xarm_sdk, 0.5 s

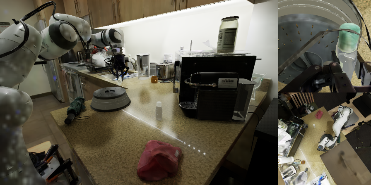R 613 258 140, -25 -28 -93, 75 -67 0, 24. Camera 90 -526 379, 62 70 -34, 74 -67 -4
arm.set_servo_cartesian([613.3, 258.5, 139.9, -179.9, 22.0, 48.2])
arm.set_gripper_position(236)

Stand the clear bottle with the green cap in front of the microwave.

arm.set_servo_cartesian([611.5, 259.5, 144.2, -179.8, 22.1, 48.3])
arm.set_gripper_position(0)
